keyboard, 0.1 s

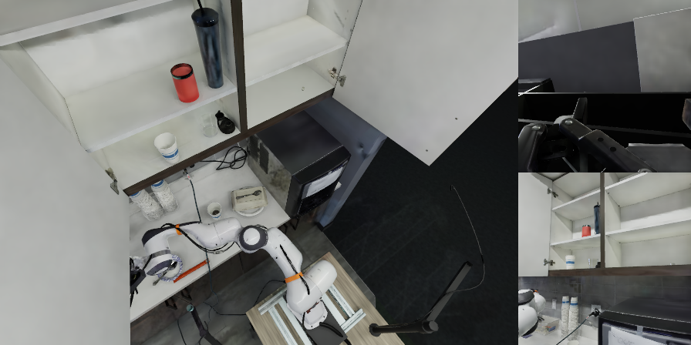R -581 869 185, -31 -91 -26, 65 -40 65, 88. Camera 1530, 0 83 56, 100 0 0

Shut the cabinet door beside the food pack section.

> d1
